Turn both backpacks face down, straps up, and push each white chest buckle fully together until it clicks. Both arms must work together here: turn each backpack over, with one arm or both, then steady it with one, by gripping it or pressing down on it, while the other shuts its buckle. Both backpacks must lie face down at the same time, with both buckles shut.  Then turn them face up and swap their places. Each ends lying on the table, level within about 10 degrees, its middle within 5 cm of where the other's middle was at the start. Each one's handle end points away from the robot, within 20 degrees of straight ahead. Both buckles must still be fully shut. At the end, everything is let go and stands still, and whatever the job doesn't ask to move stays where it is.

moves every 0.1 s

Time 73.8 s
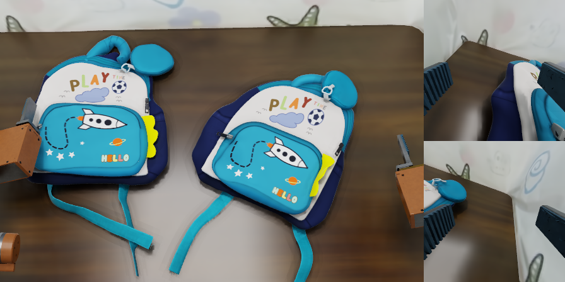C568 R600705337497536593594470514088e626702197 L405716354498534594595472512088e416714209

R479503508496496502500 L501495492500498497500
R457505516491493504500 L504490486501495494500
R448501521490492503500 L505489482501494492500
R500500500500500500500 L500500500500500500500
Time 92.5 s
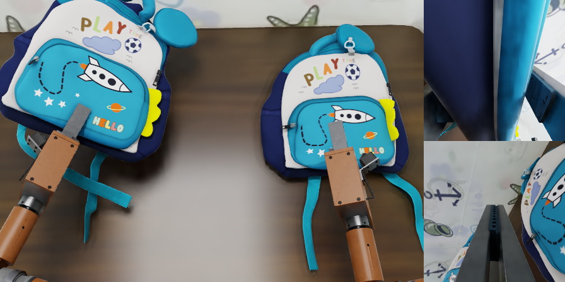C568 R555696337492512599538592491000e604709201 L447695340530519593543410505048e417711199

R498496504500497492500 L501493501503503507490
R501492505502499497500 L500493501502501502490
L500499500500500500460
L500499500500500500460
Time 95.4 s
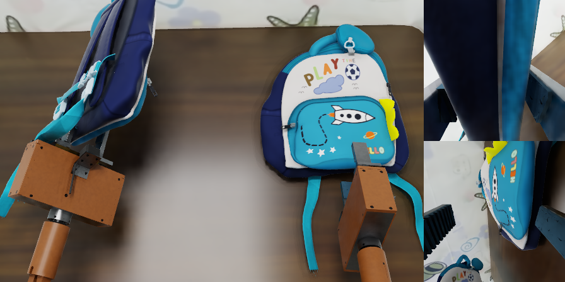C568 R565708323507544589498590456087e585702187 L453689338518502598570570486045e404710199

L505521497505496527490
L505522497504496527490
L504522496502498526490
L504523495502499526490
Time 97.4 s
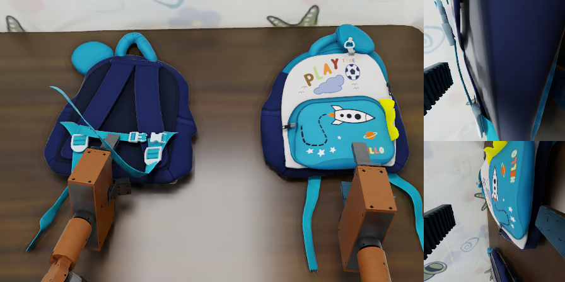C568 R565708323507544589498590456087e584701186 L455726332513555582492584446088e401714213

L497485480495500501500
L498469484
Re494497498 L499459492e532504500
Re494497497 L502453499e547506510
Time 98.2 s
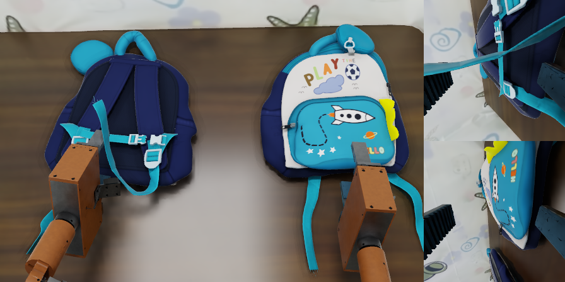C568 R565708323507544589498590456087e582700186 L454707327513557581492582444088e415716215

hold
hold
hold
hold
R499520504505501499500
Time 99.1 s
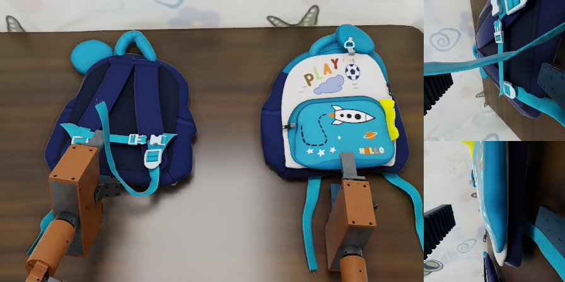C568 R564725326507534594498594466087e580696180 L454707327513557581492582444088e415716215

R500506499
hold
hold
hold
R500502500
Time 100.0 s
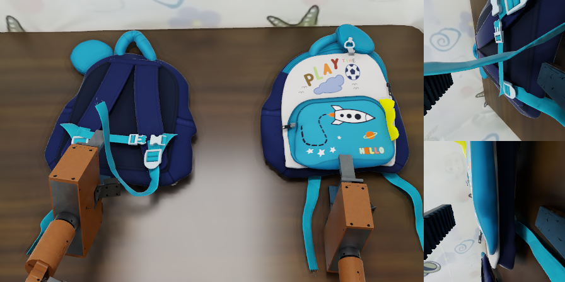C568 R564727326507534594498594466087e579695180 L454707327513557581492582444088e415716215

R500504500
R500504500
R500500500
R500500500
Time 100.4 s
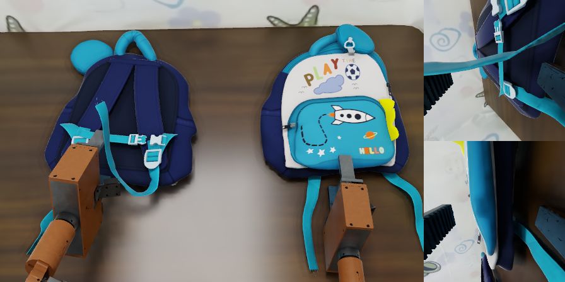C568 R564728326507534594498594467087e578696180 L454707327513557581492582444088e415716215

hold
hold
R500497504
R501494508
R502495517
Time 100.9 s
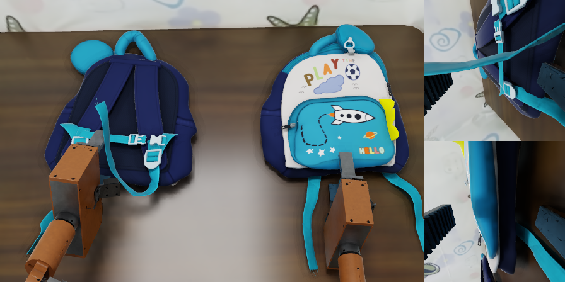C568 R564727328508534594498594466087e579698183 L454707327513557581492582444088e415716215

R503498524
R502498525
R502498523
R502499519
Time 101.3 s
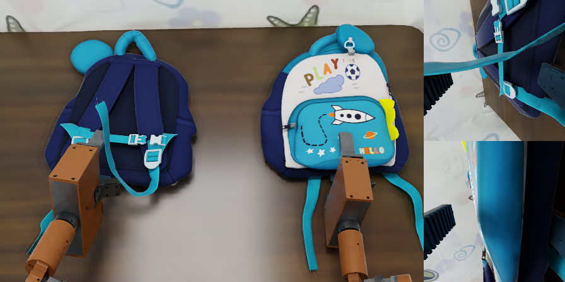C568 R565727338508534594498594466087e582704192 L454707327513557581492582444088e415716215

R502499515
R501499507500500500460
R500499502500500500460
R500499500500500500460
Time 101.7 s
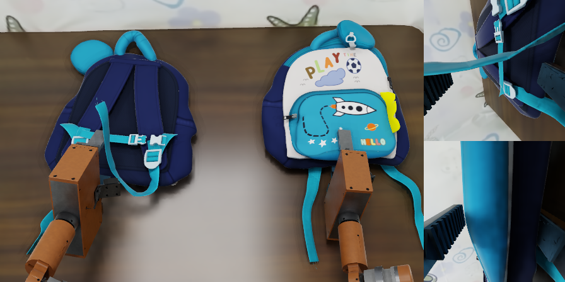C568 R566727340508535593498594465059e583706196 L454707327513557581492582444088e415716215

R500499500500500500460
R500500501501500500460
R500500500501500500460
R500500499500500500460
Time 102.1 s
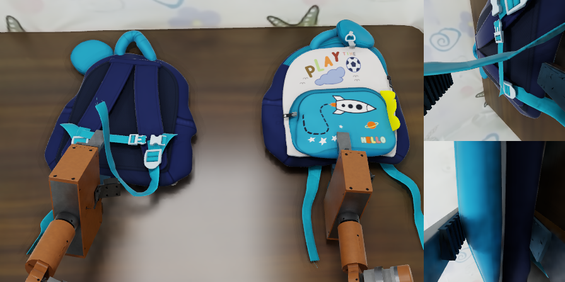C568 R565727340507534594498594466050e583706196 L454707327513557581492582444088e415716215

R500499500500500500460
hold
hold
hold
hold
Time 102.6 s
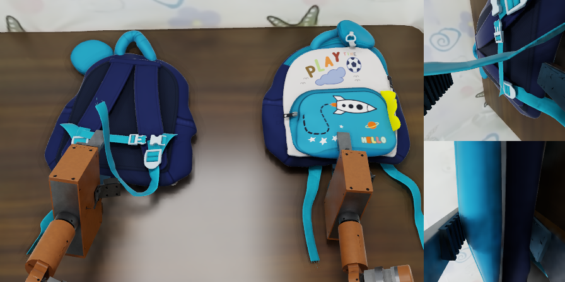C568 R565727340508534594498594466050e583706195 L454707327513557581492582444088e415716215

R500492500503499499490
R499484500507499498490
R499480500508499497490
R498480499508498498490
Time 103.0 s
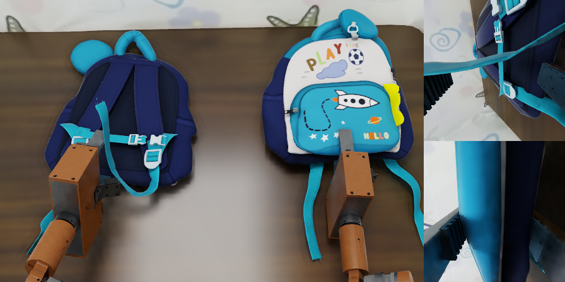C568 R565720340506525597501597475049e581704193 L454707327513557581492582444088e415716215

R499489499505499499490
hold
hold
hold
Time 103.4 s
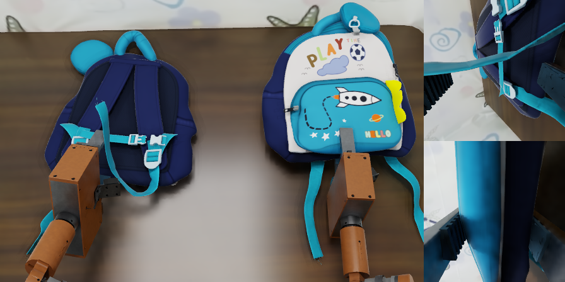C568 R565719340506522597502598478048e581704192 L454707327513557581492582444088e415716215

hold
R497484501502496495490
R493469501505492491490
R489465503506488486490
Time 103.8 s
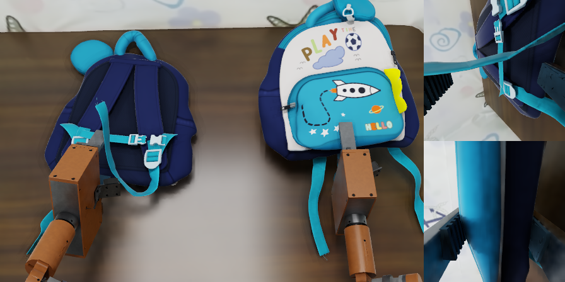C568 R563712340502518598509598482048e587705193 L454707327513557581492582444088e415716215

R487470504504485482490
R486470505505487478490
R486469505506489476490e538509531
R485469503506492475490
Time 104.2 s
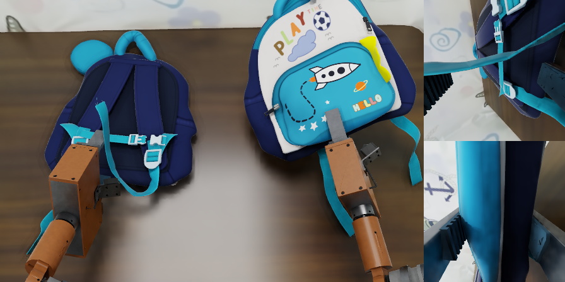C568 R557698342487513598546588495048e609711207 L454707327513557581492582444088e415716215

R486467502508495474490
R485467501508498474490
R486468501508500473490
R487471501507501473490
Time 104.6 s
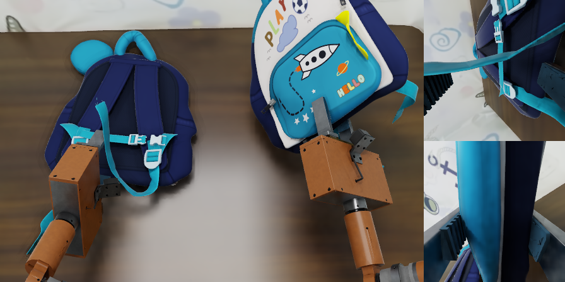C568 R551685342488506599579562505048e610714217 L454707327513557581492582444088e415716215

R488475500506501473490
R490479499505500473490
R492482499505500473490e493503511
R495487498505500473490e496502506
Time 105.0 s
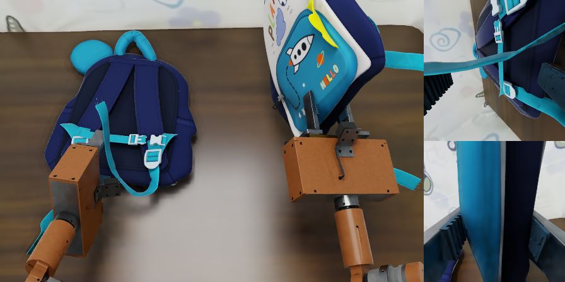C568 R547677342491501600597523509048e607716224 L454707327513557581492582444088e415716215

R496492497504500473490
R497496497504500472490
R499498498503500472490
R499503499501502473490
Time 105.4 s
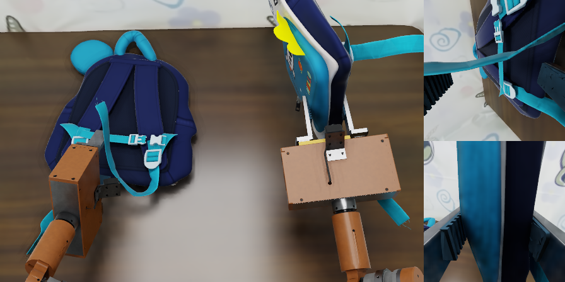C568 R547676340491500600598484509048e609716228 L454707327513557581492582444088e415716215

R499505500500503473490e495501504
R499509501497503473490
R500512502495504473490
R499515504493505474490
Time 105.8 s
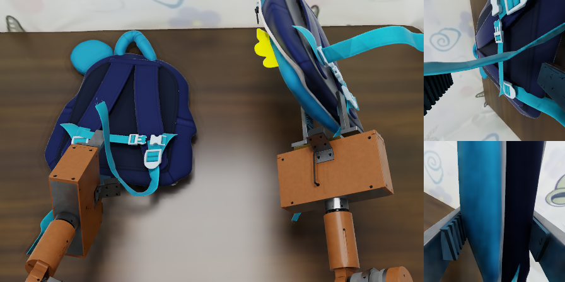C568 R547681341499507600580441505048e604717231 L454707327513557581492582444088e415716215

R498517505491506475490
R498519505490506475490
R498521505489506476490e469500503
R498524504490506477490e470499500
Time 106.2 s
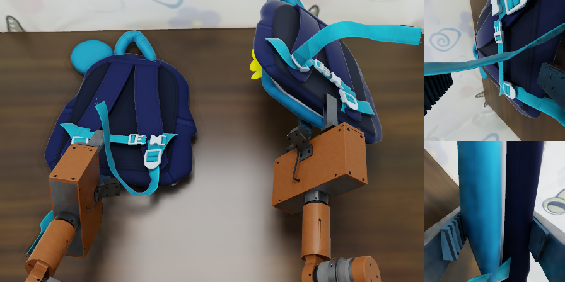C568 R547690343513519597552415509048e593717234 L454707327513557581492582444088e415716215

R497525503491506478490
R494527501494507478490
R493527499497507479490
R492531498498507481490
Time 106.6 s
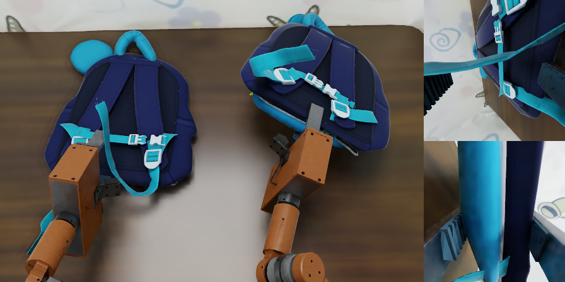C568 R546700343529519594526404512048e584717234 L454707327513557581492582444088e415716215

R492532498499508482490
R493532500497506487490
R495531502496504492490
R497527503495503496490
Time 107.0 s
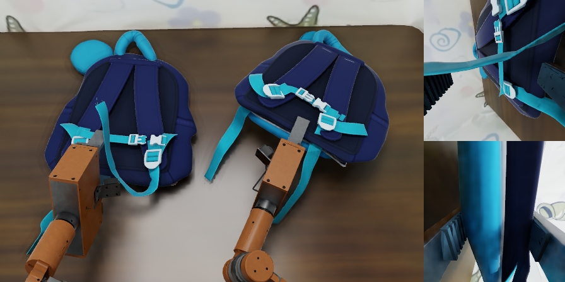C568 R544715343541515590506401514048e578716235 L454707327513557581492582444088e415716215

R498523504494501500490
R499517503492501503540
R500515500490500505540
R500512500490500505536
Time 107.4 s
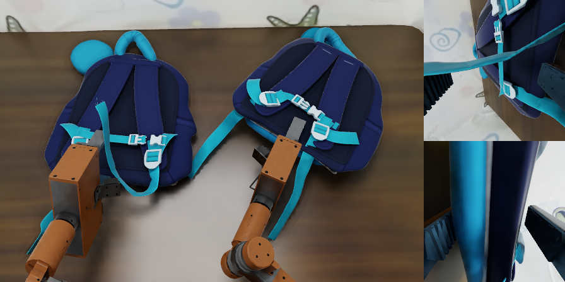C568 R543723344541529587511404527070e575715236 L454707327513557581492582444088e415716215

R501512500490500505524
R501509500490500506511
R500506500489501506500
R499504497489501505500
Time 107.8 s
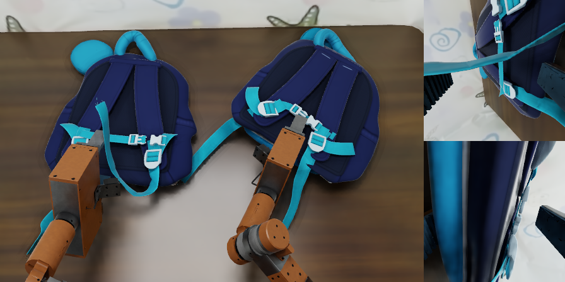C568 R543727344538546580518411542087e572714235 L454707327513557581492582444088e415716215

R498503494490500505500
R493501486492500504500
R489499479494500503500
R490484483497500502500
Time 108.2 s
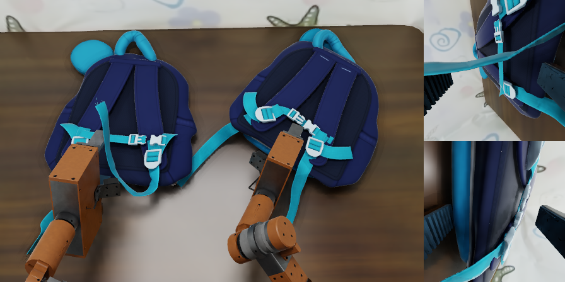C568 R540725338536556574523417552087e566712233 L454707327513557581492582444088e415716215

R494468489
R496458495e478492500
R498454500e475490506
R499474501
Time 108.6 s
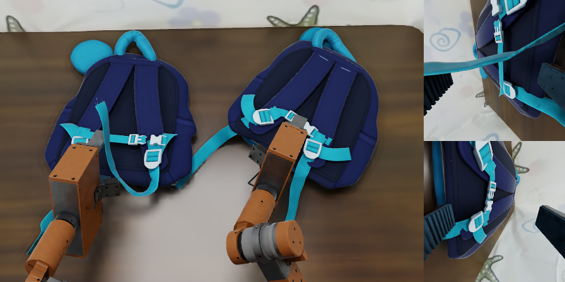C568 R539709336536556575523417551087e558710233 L454707327513557581492582444088e415716215

R499494500
hold
hold
hold
hold
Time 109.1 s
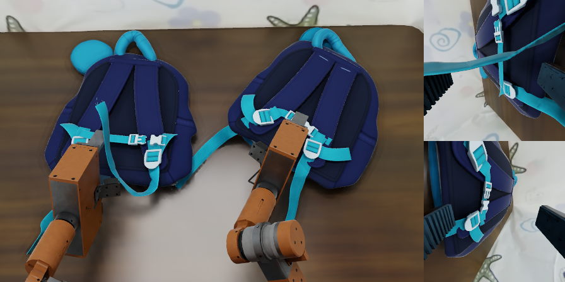C568 R539708336536556575523417551087e558709234 L454707327513557581492582444088e415715213

R490498507501496504460 L480494500504492498500
R480497515502491507460 L461488500508483495500
R479495518502490508460 L455489497508481495500e509488457
R480495517502491508460 L455489497508481496500e512487462
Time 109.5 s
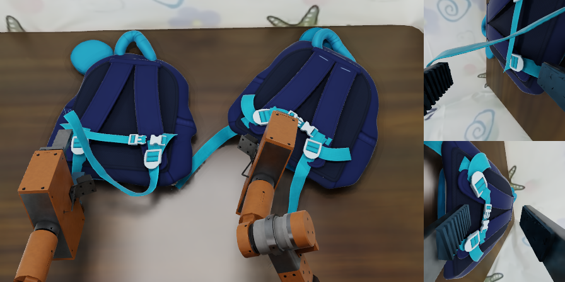C568 R531707341520558579526419553047e559710236 L439703326496547588509588453088e416712202

R479494519503490507460 L482493503507489488500
R479494520503489506469 L509496509506498482500
R479494521503490506481 L520497513504501479500
R479493522503489506493 L526497515503504476500
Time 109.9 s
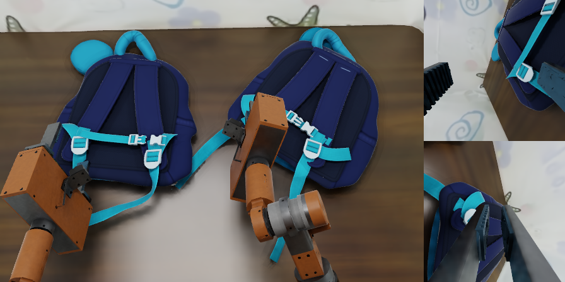C568 R520704350500556583525420554012e562711243 L442701330505540592537585461088e416711199

R479493523504488505500 L526497516501505475500
R479492523504489505500 L525497515498506476500
R479493524504488505500 L525496516494506476500
R479493524505488504500 L524496516492507476500
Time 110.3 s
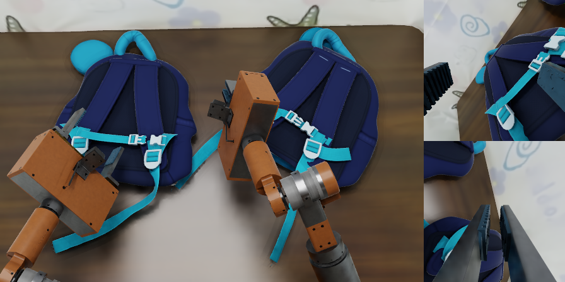C568 R510701359480550584522419554010e568712252 L455701337529538588562563452088e410714210

R479496523503488504500 L524494517489507477500e475509552
R476497522501487504500 L522496516485507479500e475506559
R476499521500487503500 L521494517482508482500
R475502519499487502500 L518495516478508485500
